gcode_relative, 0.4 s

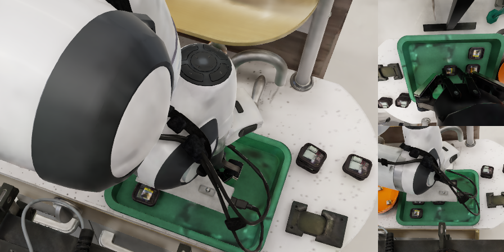R 533 -71 21, 0 0 -100, -3 100 0, 43. Camera 153 -209 954, 44 18 -88, 38 -93 0

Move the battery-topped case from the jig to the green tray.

G91 G1 X0.0 Y0.0 Z0.0 A0.0 B0.0 C0.0 S57.9
